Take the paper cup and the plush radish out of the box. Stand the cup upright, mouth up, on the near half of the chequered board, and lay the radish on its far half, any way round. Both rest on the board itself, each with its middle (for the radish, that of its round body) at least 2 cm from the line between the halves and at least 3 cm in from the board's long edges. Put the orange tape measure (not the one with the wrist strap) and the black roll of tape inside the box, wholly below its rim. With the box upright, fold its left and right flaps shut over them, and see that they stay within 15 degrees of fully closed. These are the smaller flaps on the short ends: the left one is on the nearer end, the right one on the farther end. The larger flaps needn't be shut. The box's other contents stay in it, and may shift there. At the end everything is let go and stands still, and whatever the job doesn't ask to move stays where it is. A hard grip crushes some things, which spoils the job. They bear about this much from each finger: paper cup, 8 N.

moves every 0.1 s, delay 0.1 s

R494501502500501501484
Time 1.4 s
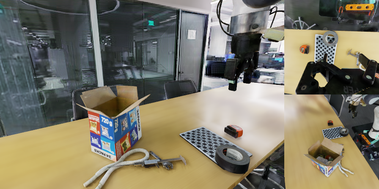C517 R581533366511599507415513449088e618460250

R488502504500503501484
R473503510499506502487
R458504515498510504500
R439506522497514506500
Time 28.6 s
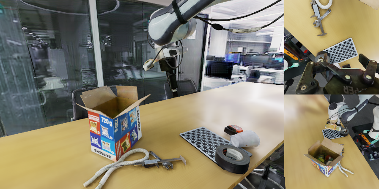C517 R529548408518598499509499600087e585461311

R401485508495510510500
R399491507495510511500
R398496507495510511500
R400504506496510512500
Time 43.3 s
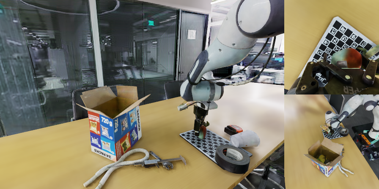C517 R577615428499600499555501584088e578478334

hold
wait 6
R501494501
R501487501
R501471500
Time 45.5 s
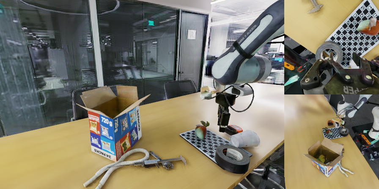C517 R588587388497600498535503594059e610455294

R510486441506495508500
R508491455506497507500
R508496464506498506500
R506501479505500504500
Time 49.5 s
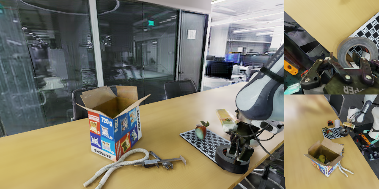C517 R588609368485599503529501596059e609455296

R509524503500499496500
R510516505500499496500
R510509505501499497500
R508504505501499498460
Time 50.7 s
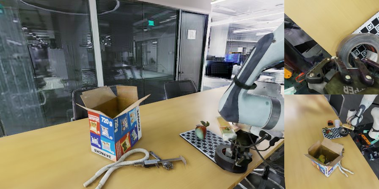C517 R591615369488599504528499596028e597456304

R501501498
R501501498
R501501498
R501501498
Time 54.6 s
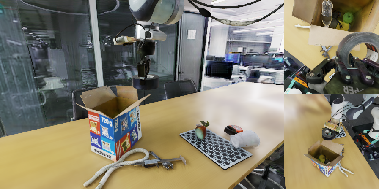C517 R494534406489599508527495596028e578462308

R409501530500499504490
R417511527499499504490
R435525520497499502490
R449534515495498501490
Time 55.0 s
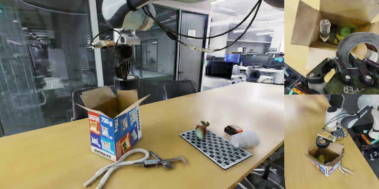C517 R473539413490599509527494596028e562476318

R465534509494498501490
R475530506494499502490
R482519502495499503490
R486508499495499504490
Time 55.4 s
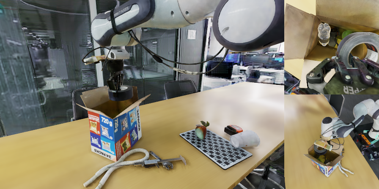C517 R467554417495600506526495596028e554487325

R487497496496499505490
R487490495496499506490
R487487494496499506490
R488487493496499506490
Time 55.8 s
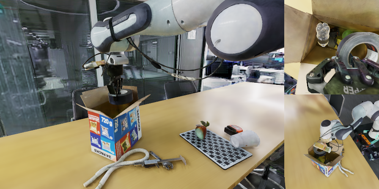C517 R467556417496600506526496596028e552490326

R488488494496499506490
R488489494496499506490
R491491495497499505490
R494494498498499503490
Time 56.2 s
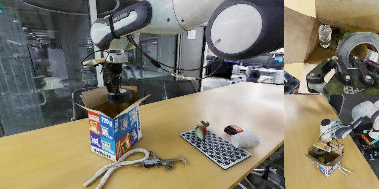C517 R464554416492600503526499596028e553490327

R497498499
hold
hold
hold
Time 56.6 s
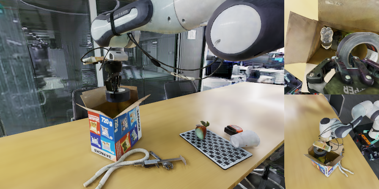C517 R464553416490600502526501597028e553490327

hold
hold
hold
hold
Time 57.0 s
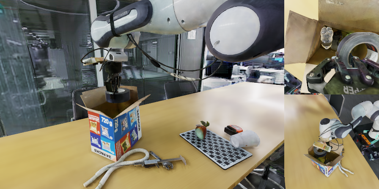C517 R464553416490600502525501597028e553491327

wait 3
R501505500
R501511500
R501526500
R501540500
R500552500
R500558499
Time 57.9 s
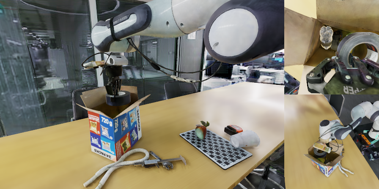C517 R464561416491600501526501597028e552492328

R500559497
R500558496
R500553496
R500549496
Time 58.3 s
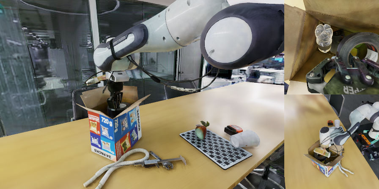C517 R464579417492600501526501597028e551495328

R499541496
R499535496
R499529496
R499526497
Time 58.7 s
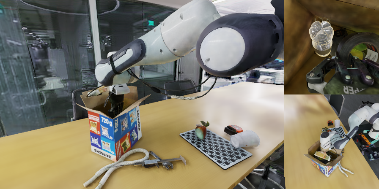C517 R464591416492600501526501597028e549498329

R499522497
R499519497
R499512497
R500507497
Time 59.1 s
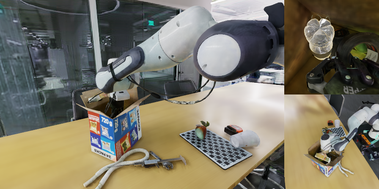C517 R464596416492600501526501597028e548499330

R500503497501500501523
R500501497501500502523
R500501497501500501523
R501502496501500501515
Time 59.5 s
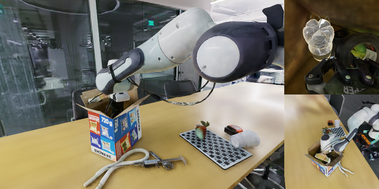C517 R463596417491600502526500597045e548500330

R502504494500499500505
R503504494
R503503494
R502501496
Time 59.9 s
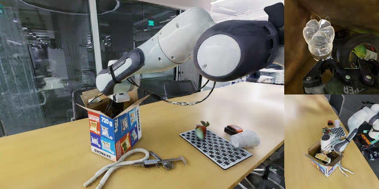C517 R464597416491600502525500597050e548499330

R501499497
hold
hold
hold
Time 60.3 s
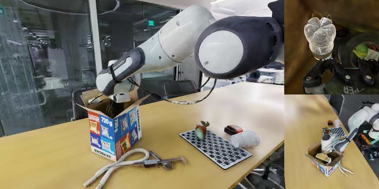C517 R464597415491600502525500597050e548498329

hold
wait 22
R500494501
R500487501
R501471501
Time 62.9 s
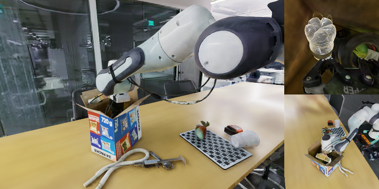C517 R463596416490599503525500597050e549498329

R502456499
R505437498500501500500
R508422497
R511411497
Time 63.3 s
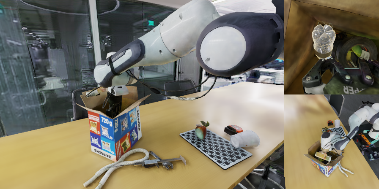C517 R461583417488599503524500597050e550495328

R512406496501502499500
R517411497501502499500
R522418497501502499500
R536435497501501499462
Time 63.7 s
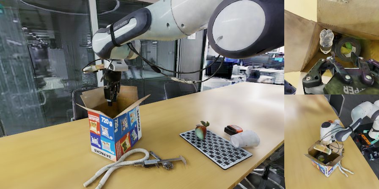C517 R462556416485599504523499597050e554487326

R547448498500500500462
R568467497499498501465
R586482493498497502475
R599494489497496503485
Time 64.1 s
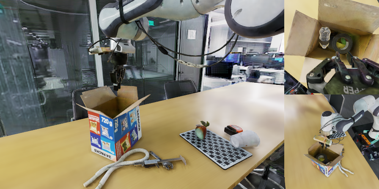C517 R473542419483598506522498598017e562478322

R604501484497495505495
R604506479497494506500
R602509476498494508500
R599512474498494509500
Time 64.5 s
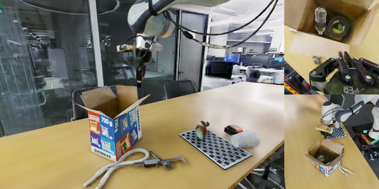C517 R502542421480598503517500599012e577466316

R597515474499494509500
R595517475499495510500
R593518476500495510500
R591518478500495510500
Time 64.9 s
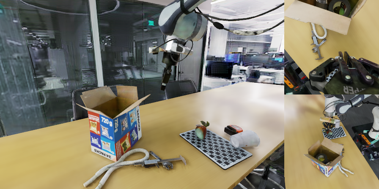C517 R530547419473596500511503599012e590459309

R589518479501495510500
R587518480501495510500
R585518482502495510500
R584517483502495510500
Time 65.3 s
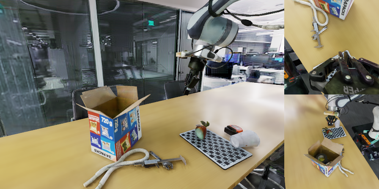C517 R558553417466594498505504600012e599456305

R583517484502494510500
R583516484501494510500
R582516483500494510500
R581516484499494510500
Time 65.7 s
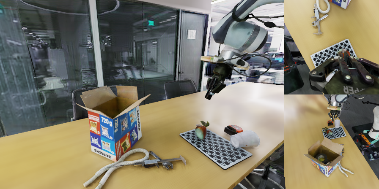C517 R585559415459591498499502600012e605456305

R580518487499494509500
R580519490499494509500
R581519494499494509500
R582519498499494508500
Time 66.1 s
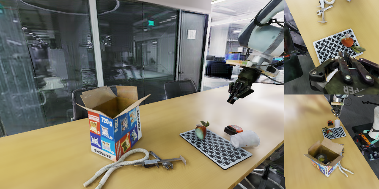C517 R610564412451587496493501600012e608458310

R584520500499494508500
R578526501499494507500
R573532501498494507500
R556541501498495505500
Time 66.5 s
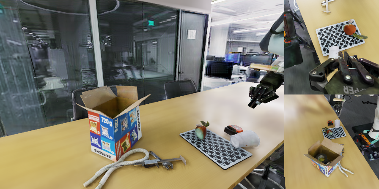C517 R635570411445583495488499599012e611465322

R542547502498496504500
R525546502498497503500
R513541502498498503500
R505530502498499503500
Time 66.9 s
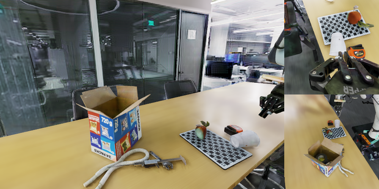C517 R646585411444582492485499599012e615473334

R502520502
R502509501
R502501501
R502497500
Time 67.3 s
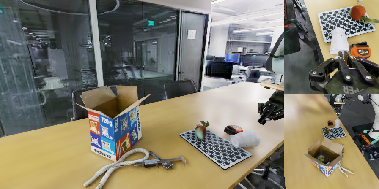C517 R646591411443582490484501599012e615477338

R501496500
R500497499
R500497498
R500497498
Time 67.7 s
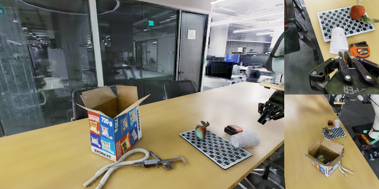C517 R646590412443582491484500599012e616478338

R499497498
R498497499
R498497499
R498497499
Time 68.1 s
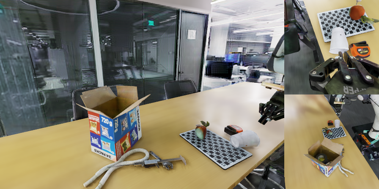C517 R647590411442581491484500599012e617478338

R498497499
R499498499
hold
hold
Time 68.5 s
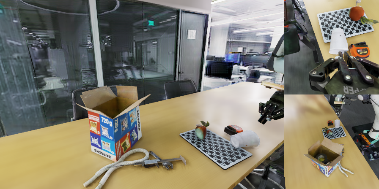C517 R646590411442581491484500599012e617477338

hold
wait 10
R500505501500499501500
R499511501499499502500
R498525502499498505500
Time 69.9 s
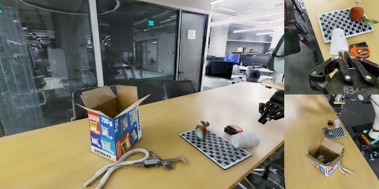C517 R646590411441580491485500599012e617478338

R498539504498497508500
R499550506498496511500
R501557509499495512500
R498554509500495510500
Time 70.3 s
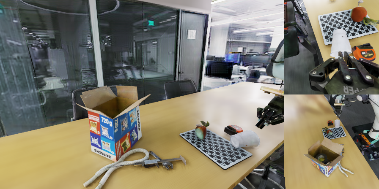C517 R643599410435575488484502599012e620483342

R493549509500495507500
R484538507501496505500
R478528506501497503500
R479514505502498501500
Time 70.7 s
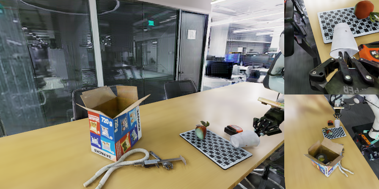C517 R639611410430570485481502598012e622490347

R483505504503498500500
R485491502503499499500
R485479500503500499500
R481471498503501499500
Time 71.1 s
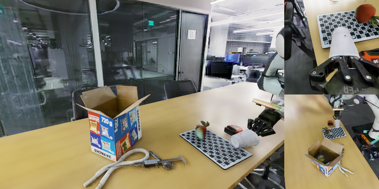C517 R633609410430569484479502598012e620489347

R477468495
R472472492502501496512
R469478489501501493512
R470487487502500487510
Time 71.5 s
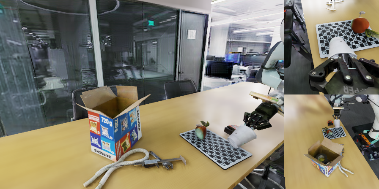C517 R625599410430570486480499598023e616481341

R472493487503500483500
R476498487504500479500
R479500487504500478500
R482502487505501477500
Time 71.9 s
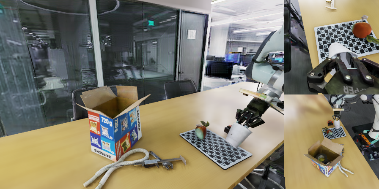C517 R616598409443581487479500598024e608472333

R485503488505501477500
R486504489506501477500
R487504490506500477500
R487506491506500477500
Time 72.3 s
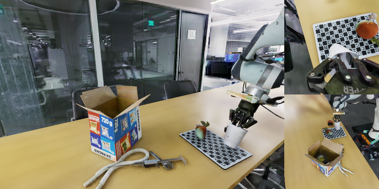C517 R609599407462592491479501598024e602465324

R487506492506500478500
R490506494505500480500
R493504495505500482500
R499502498504500486500
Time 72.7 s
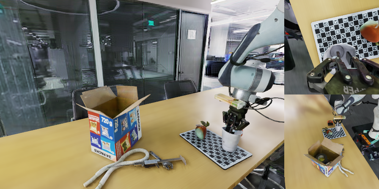C517 R603602404482598495479501598024e598462318

R502500499504501488500
R506499501503501492500
R508498502503500495500
R508497503502500497500
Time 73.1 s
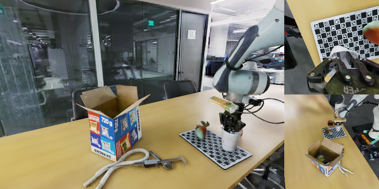C517 R601602403491600497480501598024e597461316

R509497504
R508497504
R507498504
R505498504
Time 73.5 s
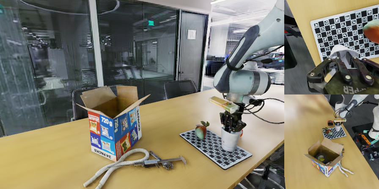C517 R603602403492600497480501598024e597461315

R503499502
hold
hold
hold
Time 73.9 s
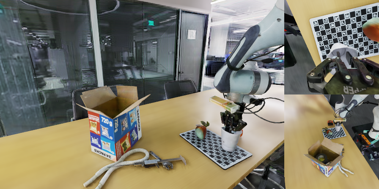C517 R604601404493600498480500598024e597460315

hold
R500494500
R500488500
R500472501
R500459500500501501500
